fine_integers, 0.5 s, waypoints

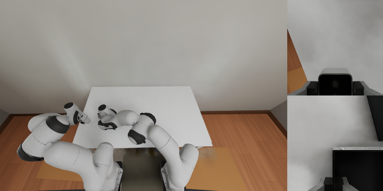R 435 344 30, 0 0 -100, -35 -94 0, 2. L 410 579 102, 1 -1 -100, -35 -94 1, 42. Camera -104 16 1154, 62 -3 -78, -2 -100 2
43454,34380,3047,-30890,5619,19,197,40993,57879,10190,30834,-5605,107,4161

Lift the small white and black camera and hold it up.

43324,34597,3136,-30906,5635,-46,125,40795,57885,10357,30892,-5613,36,3816
